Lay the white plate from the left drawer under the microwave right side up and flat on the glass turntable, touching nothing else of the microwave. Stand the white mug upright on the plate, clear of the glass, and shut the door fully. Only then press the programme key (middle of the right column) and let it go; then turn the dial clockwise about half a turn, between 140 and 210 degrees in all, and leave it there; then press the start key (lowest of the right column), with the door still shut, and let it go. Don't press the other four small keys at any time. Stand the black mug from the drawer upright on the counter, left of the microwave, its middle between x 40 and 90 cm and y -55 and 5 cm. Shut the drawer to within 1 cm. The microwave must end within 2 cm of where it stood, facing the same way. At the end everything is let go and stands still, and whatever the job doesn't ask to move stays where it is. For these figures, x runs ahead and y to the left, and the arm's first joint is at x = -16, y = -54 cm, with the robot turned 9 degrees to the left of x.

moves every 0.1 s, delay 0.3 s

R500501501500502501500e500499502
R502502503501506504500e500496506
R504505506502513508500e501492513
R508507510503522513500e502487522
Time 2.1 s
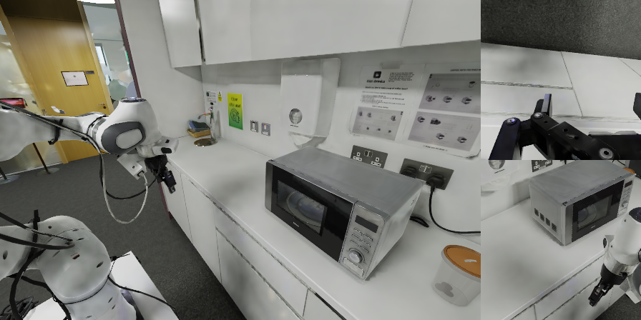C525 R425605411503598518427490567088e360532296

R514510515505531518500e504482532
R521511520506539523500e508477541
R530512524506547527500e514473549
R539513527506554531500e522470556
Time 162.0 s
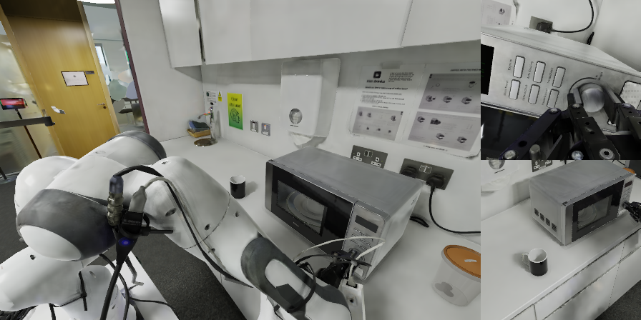C525 R580628351582501557510598484029e447540314

R498499502502496501490
R498499502501496500490
R498499502500496500490
R498499502500496499490
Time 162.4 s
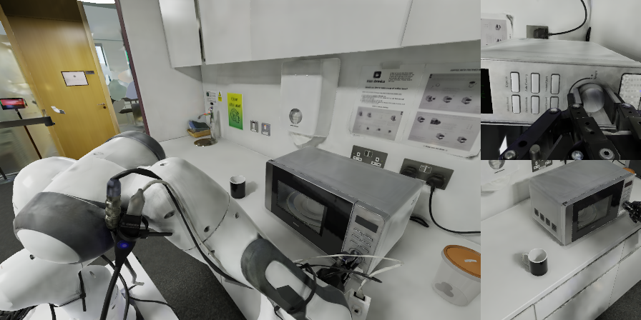C525 R580628351582501557503600494029e447540313

R498499502500496499490
R498499502500496499490
R498499502500496499490
R498499502500496499490
R498499502500496499490
R498499502500496499490
R497499502500496499518
R497499502500496499518
R497499501500496499518
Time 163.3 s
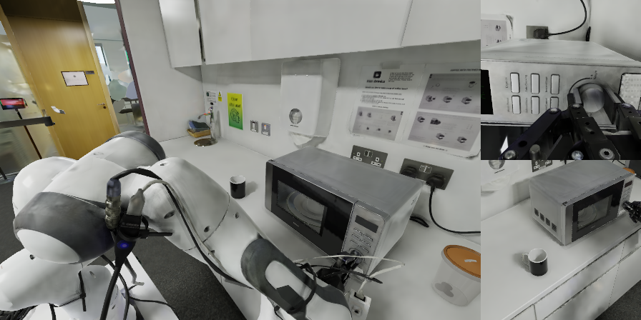C525 R580628351582501557503600494029e447540313

R498499500500497499512
R495498494
R491499491
R488493487500498500500
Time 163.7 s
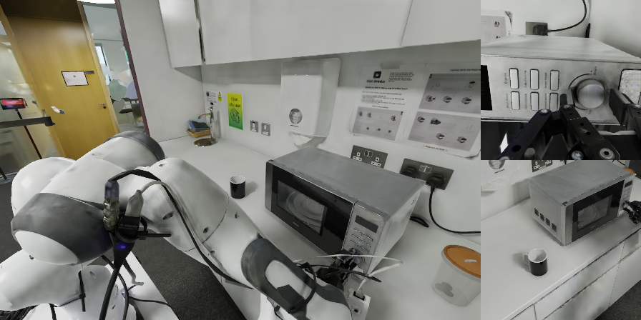C525 R579628352581501559503600493047e447540312

R486485485498495501500
R490470484496492501500
R494459483494490502500
R498465488495492502500
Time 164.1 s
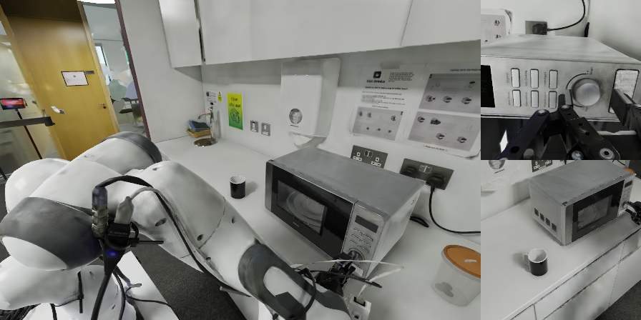C525 R576629348579502561502600493047e445539311

R501476493496496501500
R502489498
R503499501
R503503501
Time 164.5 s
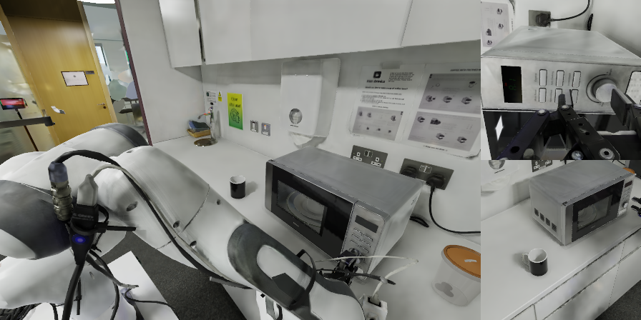C525 R574620344574506567502599489047e440535311

R503503501
R503503501
R503502501
R503501500
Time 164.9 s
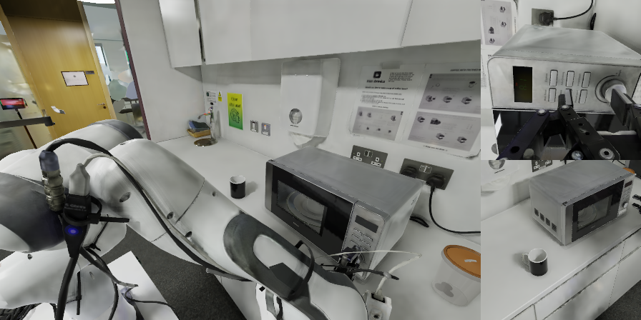C525 R574618344574507567502599488047e439534312

R503500499
R504499499
R503498498
R503498499
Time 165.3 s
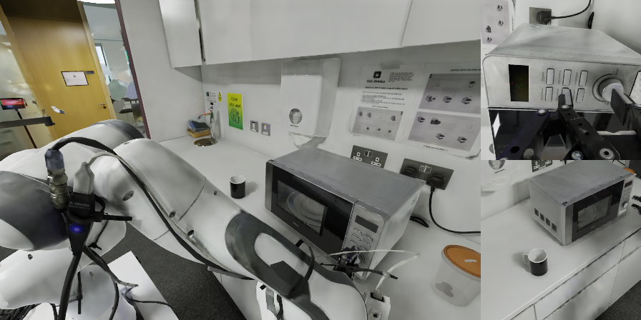C525 R574619344573508568501599487047e440534313

R502499499
hold
hold
hold
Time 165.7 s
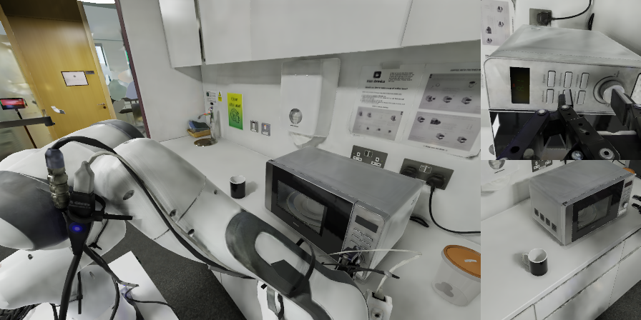C525 R575618344574508567501599487047e440534313

R500501500501500500460
R500501500501500500460
R500501500501500500460
R500501500500500500465
R501500500500500500474
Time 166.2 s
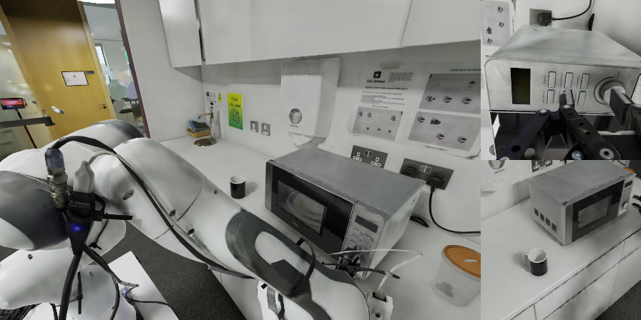C525 R575618344574508567501599487035e440534313

R501500500500500499484
R501500500500500499493
hold
hold
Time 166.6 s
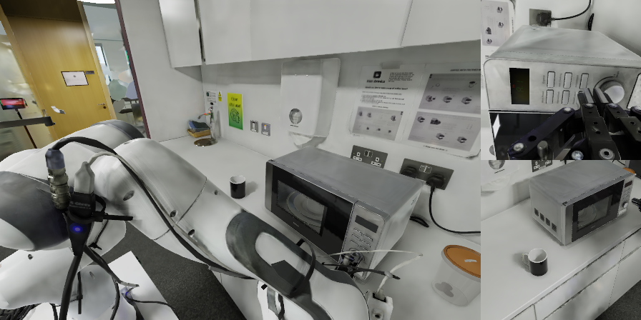C525 R575618344574508567501599487000e440534313

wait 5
R505499505
R510499508
R514499510
R514500509
R513502506
R513502504
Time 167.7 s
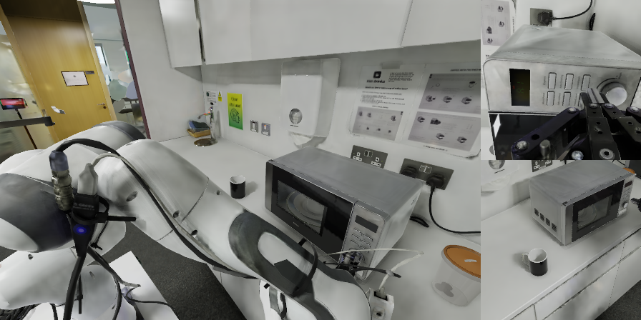C525 R576618346573507568502599487000e441535313

R512502503
R511501503
R511501503
R511501503
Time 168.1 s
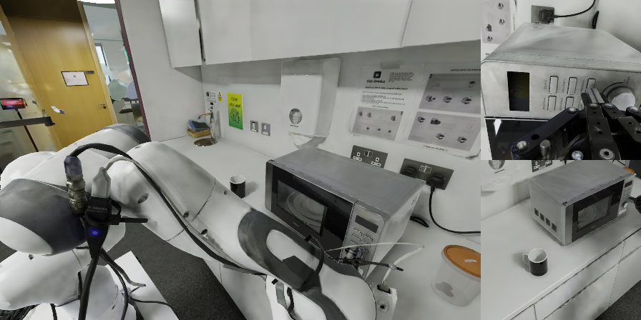C525 R579618348572507569503599487000e443536313

R509501502
R507501500
R506501500
R506501500
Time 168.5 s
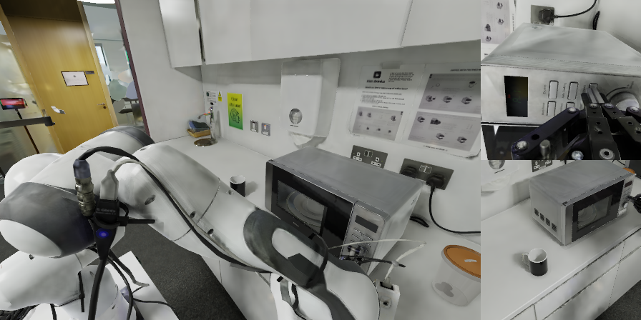C525 R581618349572507569503599487000e444537313

R505500500
R504500501
R504500502
R504499502
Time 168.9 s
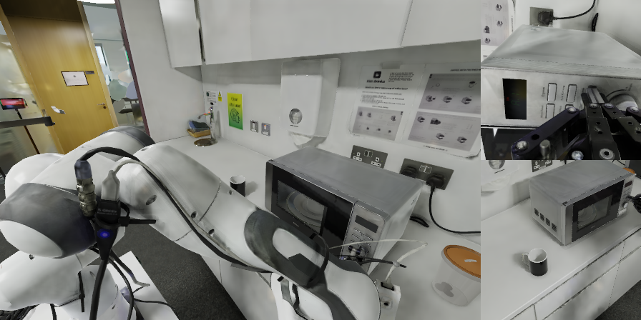C525 R581618349573507568503599487000e444537313

R503499503
R503499503
R503499503
R503499503
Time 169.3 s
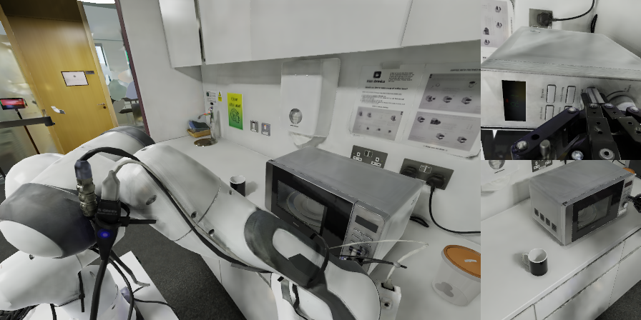C525 R582619348573507567502599487000e444537313

R503499503
R503499503
R492493495
R481487487
R480487487
R476466485
R471446486
R467429488
R462420489
R462442493500497502500
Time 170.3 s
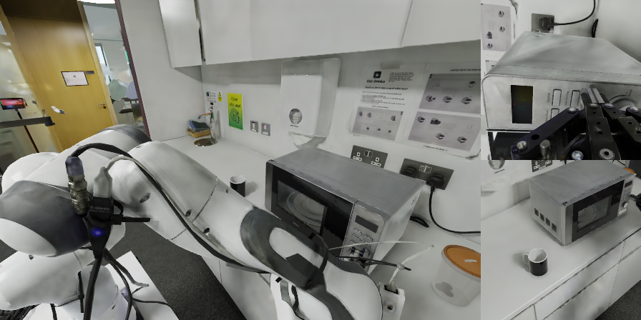C525 R582615345575507566502599487000e442535314

R465468497499496503500
R469492499499496503500
R473505500499496503500
R477508499500496503500
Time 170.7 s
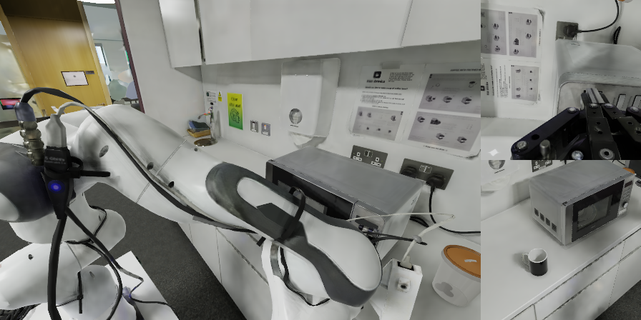C525 R580594342576505565504599488000e433528318

R478505498500496502500
R481501498500497501500
R486498499
R491497501
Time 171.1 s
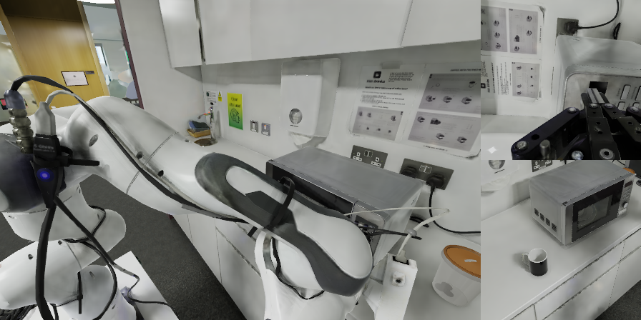C525 R577593343575507566502599488000e430526319

R496497502
R499499502
hold
R503502500
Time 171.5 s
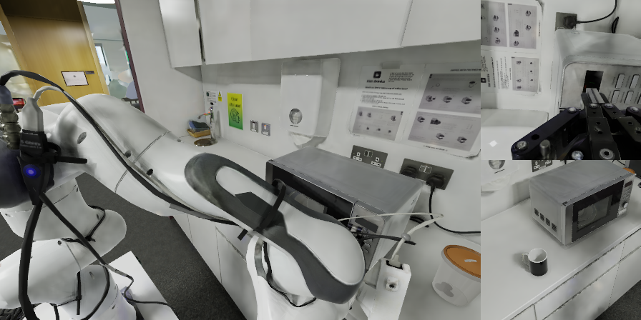C525 R572593342574507567502599488000e427525320

R503502500
R503501500
R503501500
R503501500
R503501500
R503501500
R503501500
R503501500500500500540
R503501500500500500540
R503500500500500500540
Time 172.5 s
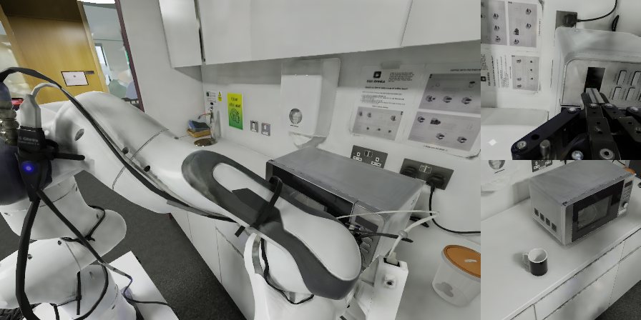C525 R572593342574507567502599487000e427524320

R503499499500500500540
R503499499500500500540
R502499499500500500540
R501500499500500500540
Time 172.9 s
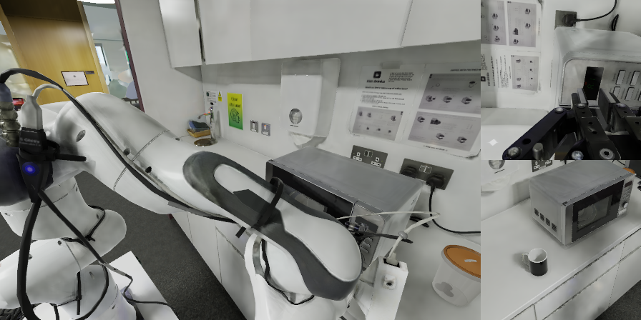C525 R572593342573507567501599488025e427524320

R500500500500500500540
R500501500500500500532
R500500500500500500523
R500500500500500500515
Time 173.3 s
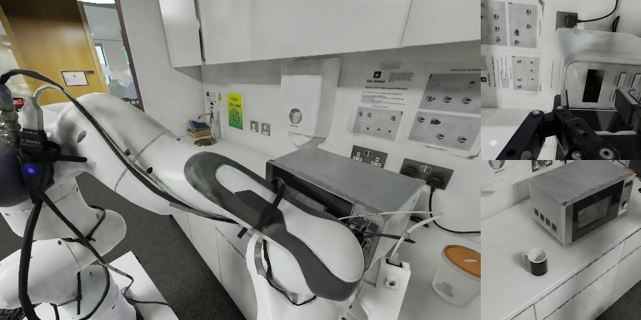C525 R572593342574507567502599488060e427524320

R500500500500500500506
hold
hold
hold
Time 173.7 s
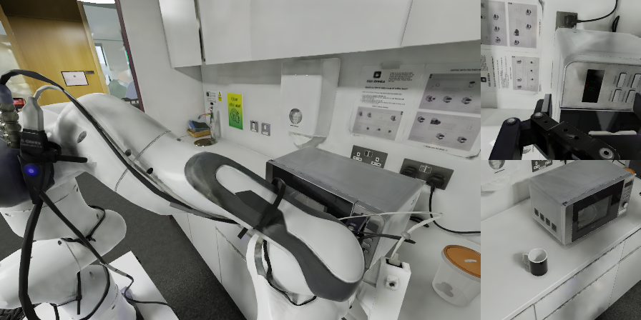C525 R572593342574507567502599488087e427524320

hold
hold
hold
hold
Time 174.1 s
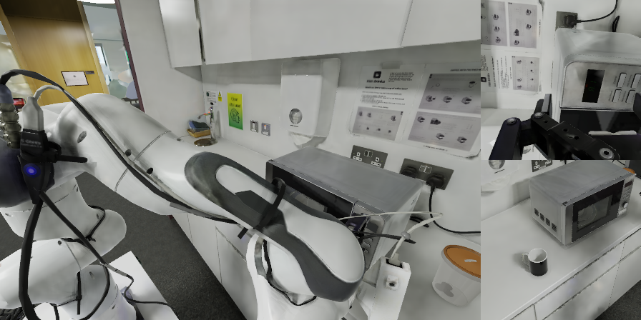C525 R572593342574507567502599488087e427524320

hold
hold
hold
hold
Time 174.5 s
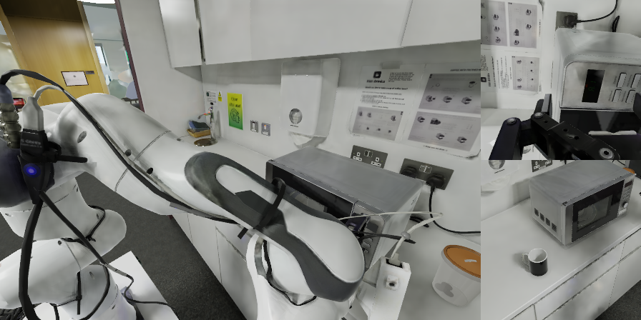C525 R572593342574507567502599488087e427524320

hold
hold
hold
hold
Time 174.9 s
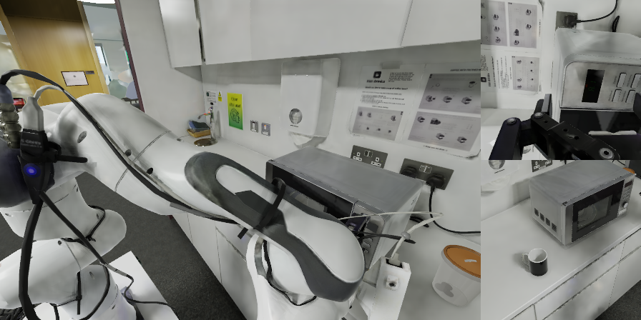C525 R572593342574507567502599488087e427525320

done
